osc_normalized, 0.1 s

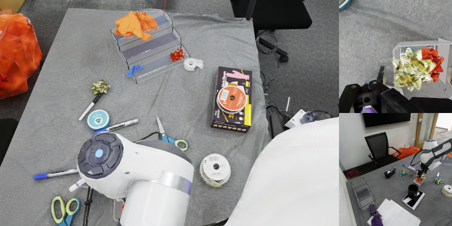R 633 55 99, -3 1 -100, -9 100 1, 87. Camera 539 137 742, 3 -46 -89, -100 -7 0

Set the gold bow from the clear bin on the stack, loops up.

[-0.001, 0.000, -0.005, 0.000, 0.000, 0.000, -1.00]
